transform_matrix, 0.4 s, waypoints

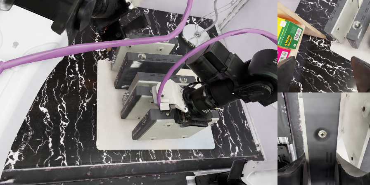R 171 -91 214, 1 30 -95, 100 -3 0, 33. L 367 92 355, 55 -69 -47, -84 -42 -36, 86. Camera 5 202 697, 42 -33 -85, -14 -94 29
right matrix: 0.025 1.000 0.013 0.171 0.953 -0.027 0.302 -0.091 0.302 0.005 -0.953 0.214; gripper: 0.033
left matrix: -0.051 -0.835 0.548 0.367 -0.593 -0.416 -0.689 0.092 0.803 -0.360 -0.474 0.355; gripper: 0.086

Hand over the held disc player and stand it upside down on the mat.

right matrix: 0.050 0.999 0.018 0.172 0.941 -0.053 0.335 -0.087 0.336 0.000 -0.942 0.219; gripper: 0.000
left matrix: 0.083 -0.902 0.423 0.343 -0.687 -0.359 -0.632 0.104 0.722 -0.238 -0.650 0.296; gripper: 0.087
